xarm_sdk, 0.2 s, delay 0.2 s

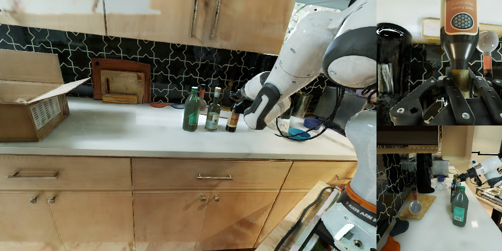R 601 -115 193, 70 -54 -47, 61 79 0, 26. Camera 51 663 445, 69 -57 -44, -59 -80 10
arm.set_servo_cartesian([600.6, -115.5, 192.7, -179.9, 61.8, 142.6])
arm.set_gripper_position(253)

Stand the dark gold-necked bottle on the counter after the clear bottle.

arm.set_servo_cartesian([601.6, -115.6, 192.6, -180.0, 61.8, 142.6])
arm.set_gripper_position(51)
